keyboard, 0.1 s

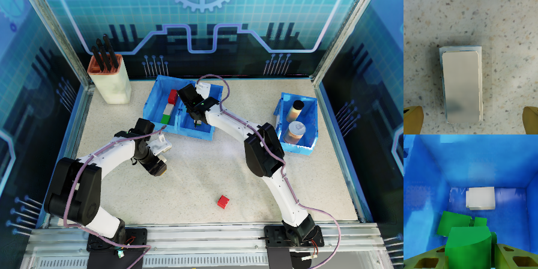R -5 814 633, 3 69 72, 98 10 -14, 32. L -182 876 390, 17 98 14, 70 -2 -72, 73. Camera 918, 0 86 51, 100 -1 0

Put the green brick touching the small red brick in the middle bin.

R> d1 f10 w1 x32 L> d1 f5
